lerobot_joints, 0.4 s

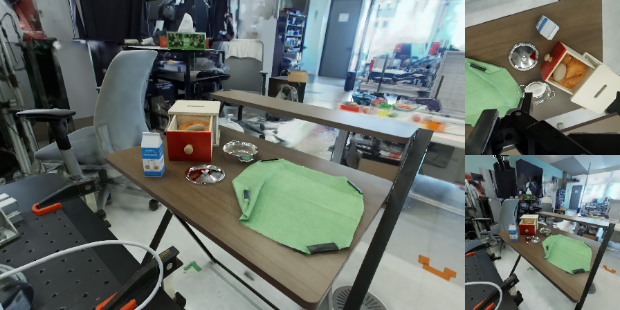R joints 5 -21 8 -141 11 136 16, 481 125 365, 24 15 -96, 17 97 20, 86. Camera 237 -343 302, 66 63 -41, 71 -71 4
{"j1.pos": 4.5, "j2.pos": -21.2, "j3.pos": 8.0, "j4.pos": -141.4, "j5.pos": 11.0, "j6.pos": 136.1, "j7.pos": 16.4, "grip.pos": 97}

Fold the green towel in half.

{"j1.pos": 0.3, "j2.pos": -7.4, "j3.pos": -0.3, "j4.pos": -133.4, "j5.pos": 9.1, "j6.pos": 136.9, "j7.pos": -0.5, "grip.pos": 73}
